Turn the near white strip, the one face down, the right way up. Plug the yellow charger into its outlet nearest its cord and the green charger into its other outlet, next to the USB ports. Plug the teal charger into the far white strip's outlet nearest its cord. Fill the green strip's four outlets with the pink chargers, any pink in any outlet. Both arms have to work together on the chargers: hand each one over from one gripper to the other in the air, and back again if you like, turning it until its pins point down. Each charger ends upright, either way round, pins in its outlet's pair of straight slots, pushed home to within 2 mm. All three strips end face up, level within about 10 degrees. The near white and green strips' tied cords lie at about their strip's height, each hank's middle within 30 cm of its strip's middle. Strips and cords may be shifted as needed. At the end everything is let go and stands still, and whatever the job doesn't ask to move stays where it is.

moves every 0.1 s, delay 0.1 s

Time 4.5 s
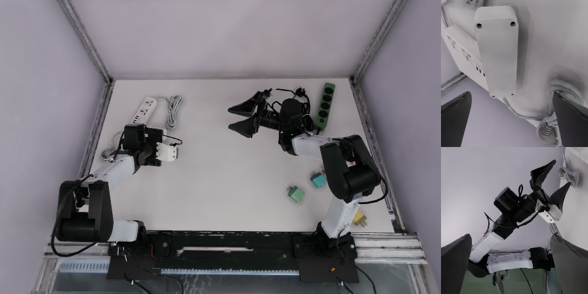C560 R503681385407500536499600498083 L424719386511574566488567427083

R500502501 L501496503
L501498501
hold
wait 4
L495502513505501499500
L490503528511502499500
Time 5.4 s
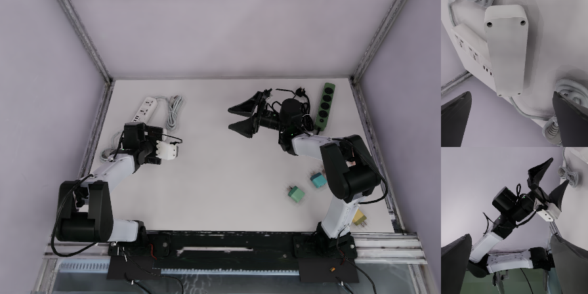C560 R503681385407500536499600498083 L424717387512572568488569429083

L485511533512502498500
L481516531510501498500
L486509522508501499500
L493508518506501499500
L498508516504501499500
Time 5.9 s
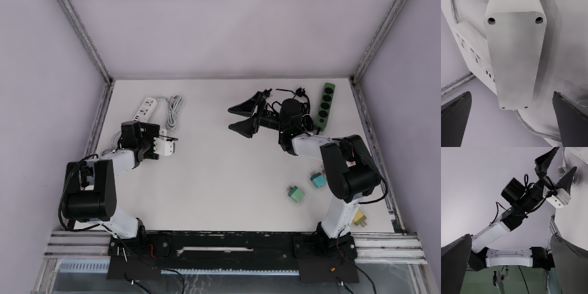C560 R503681385407500536499600497083 L419723396513567573488575434083

L498509513
L498509512501500499491
L499507511501500499491
L499505511501500499493
L500506509501500499490
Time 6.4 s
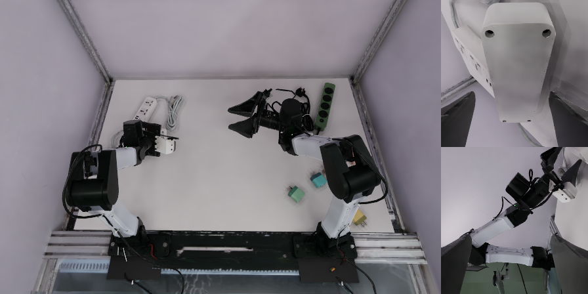C560 R503681385407500536499600497083 L419726401513566574488575435075

L500507507500500499490
L501508507500500499492
L501506506
L500506504500500499491
L500505503500500499491
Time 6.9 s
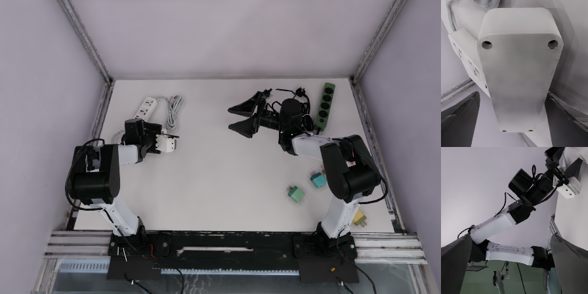C560 R503681385407500536499600497083 L419728403513566574488575435064

L500504502500500499460
L500503502501500499460
L500501502501500499460
L500501502501500499460
L500500502501500499460
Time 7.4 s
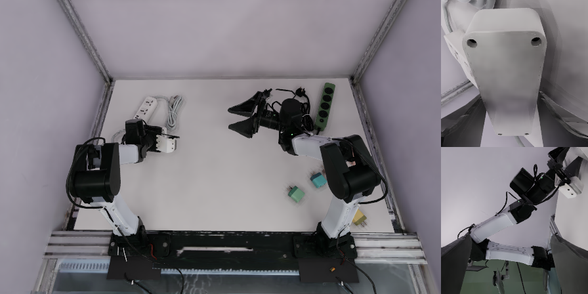C560 R503681385407500536499600497083 L419730403513567573488575435049

hold
hold
hold
L501486498503504497490
L501471494506509495490
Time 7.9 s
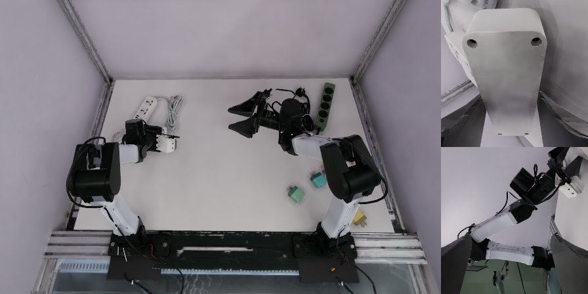C560 R503681385407500536499600497083 L419730404514566574488575435049

L502461492507512494490
L503448489510514494490
L507444487511516494490
L510452486510516495490
L517458483509518494490
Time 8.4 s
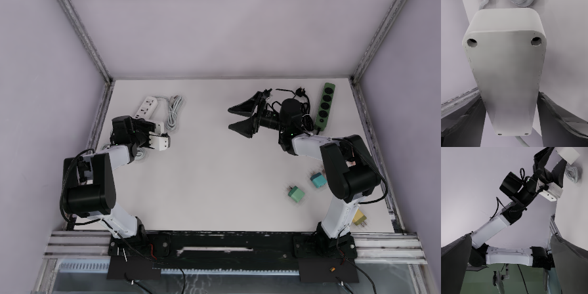C560 R503681385407500536499600497083 L419716402527557577488582444049

L523460480509519494490
L523468482508517495490
L530469480509517495490
L535474478510517494490
L535479478509516494490
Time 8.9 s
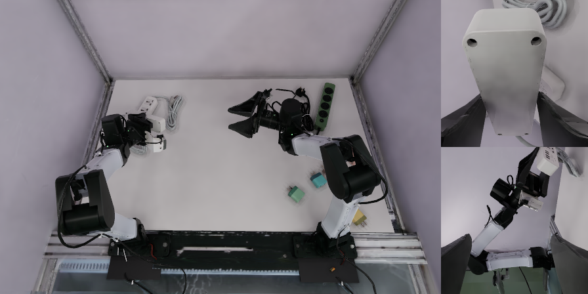C560 R503681385407500536499600497083 L426704398545547576486588454049

L540477478510516494490
L545473481513517494490
L545472481513516494490
R494500499 L545470481514516493490
R488500499 L544469481515516492490
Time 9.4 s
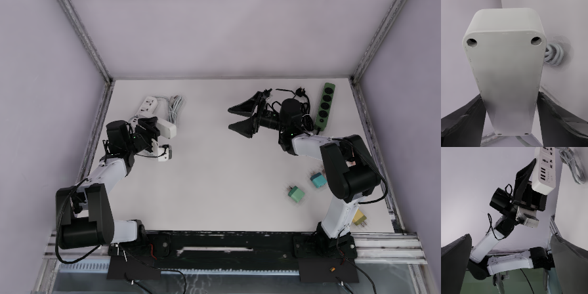C560 R503681385407500536499600497083 L439700391561538570486592463049

R485500498 L541469482515515493490
R482501498 L543468481515515492490
R483501499 L543466481516515492490
R484501501 L540466481516514492490
R484500501 L541465481516515492490
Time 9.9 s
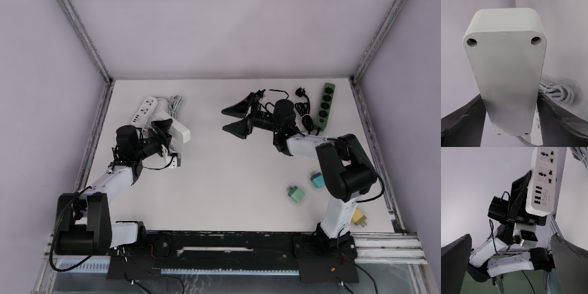C560 R497681383406500534499600498083 L455695385575525561489596473049

R484500501 L539465481516514492490
R485501501 L536465482516513493490
R489501502 L526470485514509494490
R494502502 L520473488513507495490
R498501503 L517476489512506495490
